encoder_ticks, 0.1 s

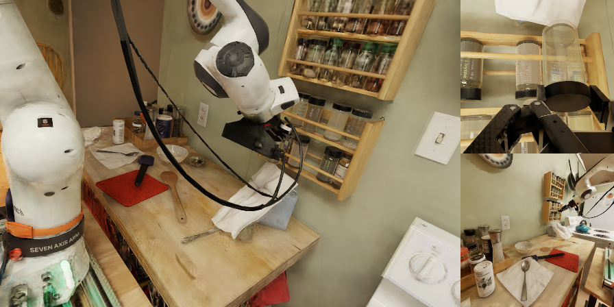R joints -8 -23 -8 -148 88 160 -105, 528 -138 321, 81 15 -56, -16 99 3, 50. Camera -83 -518 522, 69 62 -37, 71 -68 19
1952,1787,1961,365,3052,3868,859,50

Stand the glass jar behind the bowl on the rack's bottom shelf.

1924,1803,1914,411,3113,3863,778,10
